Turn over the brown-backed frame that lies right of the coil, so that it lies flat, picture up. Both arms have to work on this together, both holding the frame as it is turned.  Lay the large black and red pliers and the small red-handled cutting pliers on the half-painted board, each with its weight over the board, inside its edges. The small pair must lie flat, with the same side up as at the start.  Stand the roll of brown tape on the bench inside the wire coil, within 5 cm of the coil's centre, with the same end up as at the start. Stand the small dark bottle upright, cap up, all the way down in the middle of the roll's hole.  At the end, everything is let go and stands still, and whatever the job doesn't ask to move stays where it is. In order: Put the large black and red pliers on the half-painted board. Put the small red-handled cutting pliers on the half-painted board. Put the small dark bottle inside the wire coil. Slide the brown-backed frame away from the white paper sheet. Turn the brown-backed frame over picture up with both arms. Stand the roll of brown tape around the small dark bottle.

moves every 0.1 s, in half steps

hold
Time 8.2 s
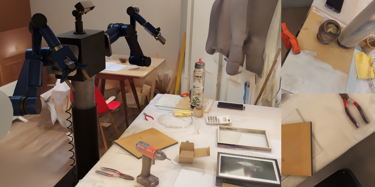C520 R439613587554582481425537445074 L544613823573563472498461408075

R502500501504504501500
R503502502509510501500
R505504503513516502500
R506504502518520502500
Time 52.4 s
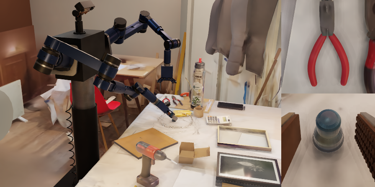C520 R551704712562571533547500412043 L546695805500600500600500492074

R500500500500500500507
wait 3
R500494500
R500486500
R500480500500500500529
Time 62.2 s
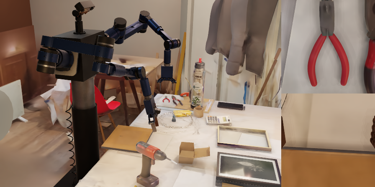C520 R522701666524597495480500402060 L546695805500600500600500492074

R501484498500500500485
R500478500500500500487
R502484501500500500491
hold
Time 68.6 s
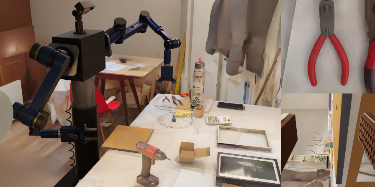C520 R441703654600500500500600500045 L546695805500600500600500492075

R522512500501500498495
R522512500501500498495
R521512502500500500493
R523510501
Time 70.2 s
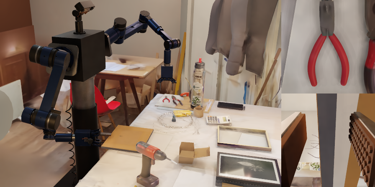C520 R460708654600499500501600500032 L546695805500600500600500492075

R513500499
R508500498500500500468
R502500501500500500468
R500500500500500500481
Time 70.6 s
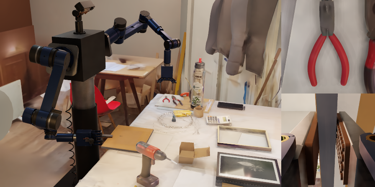C520 R461708654600500500500600501011 L546695805500600500600500492075

R500500500498500499490
R500500500498500499490
R500500500500500500490
R500496500
R500492500
R500486500
R500480500
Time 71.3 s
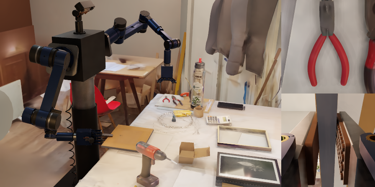C520 R461707654600500500500600500011 L546695805500600500600500492075

R500478500
R501478498
R498480499
R498480499
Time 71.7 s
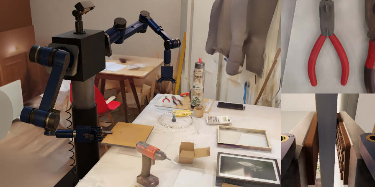C520 R461702654600500500500600500011 L546695805500600500600500492075

R500480500
R500480500
R500488500
R500496500
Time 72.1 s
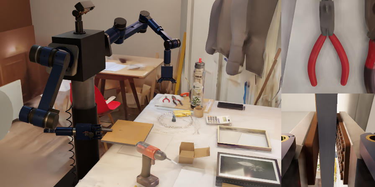C520 R461699654600500500500600500011 L546695805500600500600500492075

hold
hold
R504496498501498498490
R514482493503490492490
R527464489506480487490
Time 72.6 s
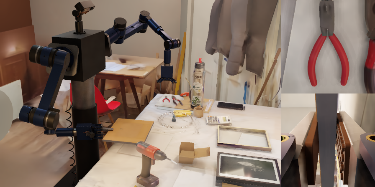C520 R463696654600497505503600502011 L546695805500600500600500492075

R538450487507470483490
R540438486508464481490
R538430487507458483490
R534424489503450485490
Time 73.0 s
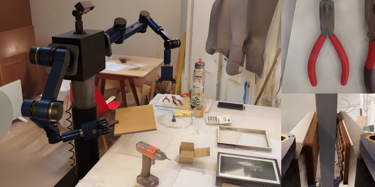C520 R471683652593483533513598512011 L546695805500600500600500492075

R525424491498448489490
R517434489493450496490
R510442485487454501490
R504448486485458504490
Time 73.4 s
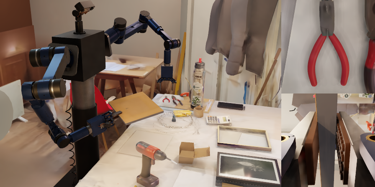C520 R474669650574485566509599513011 L546695805500600500600500492075

R501462484483466508490
R499470480480472508490
R499478480484480509490
R498484484486486507490
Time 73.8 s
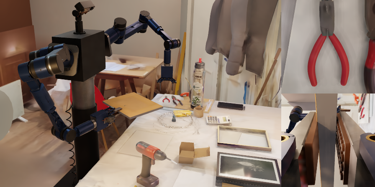C520 R474663647560498580501600502011 L546695805500600500600500492075

R498492489491492503490
R502496494
hold
hold
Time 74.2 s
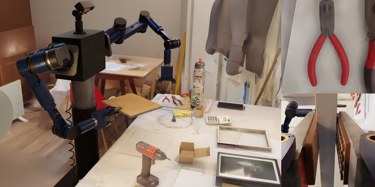C520 R474662646558501581500600499011 L546695805500600500600500492075

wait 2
L496500495499500502500
L487504484497498508500
L472508467494496513500
L458510451491494518500
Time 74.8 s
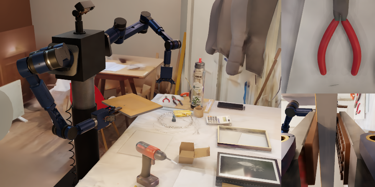C520 R474662646558501581500600499011 L541695799493600497600507493075

L447510436488490526500
L438508423485488531500
L428504409482488534500
L424496397482486538500
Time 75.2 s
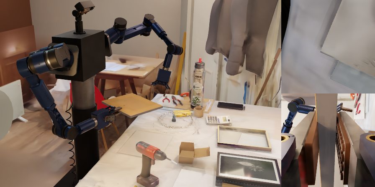C520 R474662646558501581500600499011 L527696781471594483595530501075

L423486389482484541500
L424478383481482543500
L425470374479480546500
L434460372479478546500
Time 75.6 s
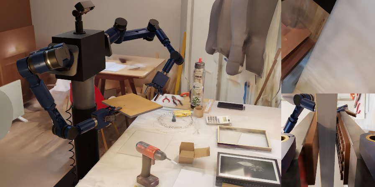C520 R474662646558501581500600499011 L512690755446575463579561507075

L442452370480478549500
L454448374481478547500
L464444373481476547500
L476444381483476547500
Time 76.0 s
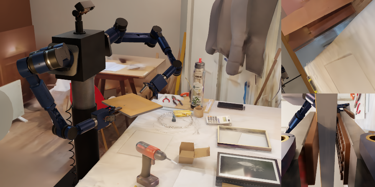C520 R474662646558501581500600499011 L503678728432546443551586508075

L488446389485476545500
L497450400485478541500
L504454407486478539500
L510462420488480536500
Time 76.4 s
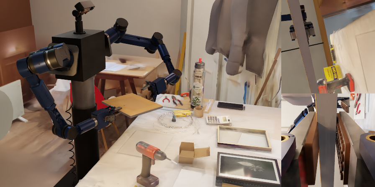C520 R474662646558501581500600499011 L504667706434518427521598505075

L515468431491484532500
L515476445492486526500
L513482456494488520500
L511488469497492515500
